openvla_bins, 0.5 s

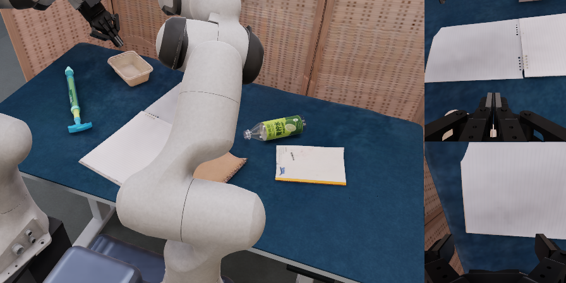R -48 -322 1380, -7 61 79, -54 64 -55, 85. L -322 -340 1356, 58 74 35, -55 66 -50, 1. Camera 884, 0 -74 -67

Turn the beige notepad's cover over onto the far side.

128 127 128 128 128 128 255 128 128 128 128 128 128 0
